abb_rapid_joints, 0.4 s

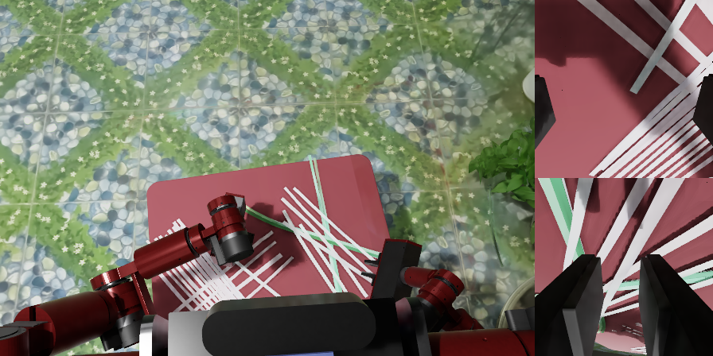R joints 84 -87 49 114 2 -81 -30, 235 -241 64, 30 34 -89, -92 35 -17, 19. L joints -108 -109 160 -81 -11 105 32, 321 95 81, 0 0 -100, -97 26 0, 78. Camera 13 19 1246, 38 -2 -93, -6 -100 -1
T_ROB_R: MoveAbsJ [84.0,-86.7,49.0,114.1,2.4,-81.0,-30.1], vmax, fine, tool0;
T_ROB_R: g_MoveTo 19.4;
T_ROB_L: MoveAbsJ [-108.5,-109.3,159.8,-81.0,-11.5,105.2,31.6], vmax, fine, tool0;
T_ROB_L: g_MoveTo 77.6;

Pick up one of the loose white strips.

T_ROB_R: MoveAbsJ [90.8,-83.9,42.2,112.2,7.0,-94.7,-10.7], vmax, fine, tool0;
T_ROB_R: g_MoveTo 17.8;
